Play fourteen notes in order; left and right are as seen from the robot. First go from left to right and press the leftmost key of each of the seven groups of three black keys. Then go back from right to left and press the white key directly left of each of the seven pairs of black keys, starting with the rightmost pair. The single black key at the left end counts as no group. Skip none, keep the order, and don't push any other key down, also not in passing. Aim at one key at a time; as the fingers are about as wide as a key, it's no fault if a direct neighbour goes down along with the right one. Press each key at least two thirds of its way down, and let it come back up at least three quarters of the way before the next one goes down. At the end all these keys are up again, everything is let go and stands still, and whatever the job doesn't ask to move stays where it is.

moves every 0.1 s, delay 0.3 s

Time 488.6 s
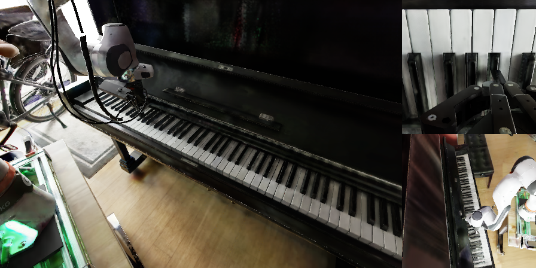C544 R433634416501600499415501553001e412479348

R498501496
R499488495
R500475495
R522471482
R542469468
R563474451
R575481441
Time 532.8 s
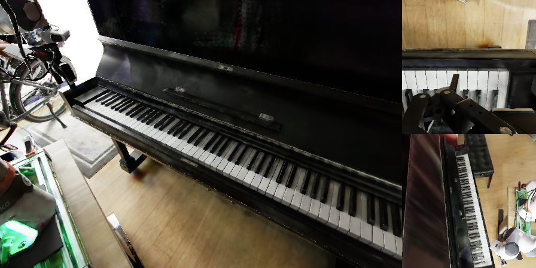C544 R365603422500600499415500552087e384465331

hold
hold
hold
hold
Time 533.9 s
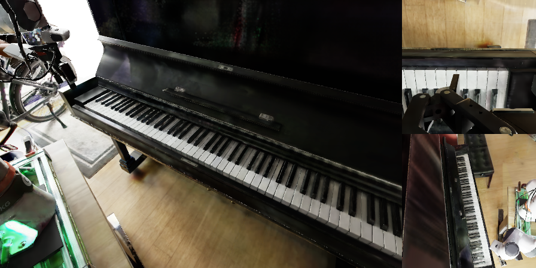C544 R365603422500600499415500552087e384465331

done
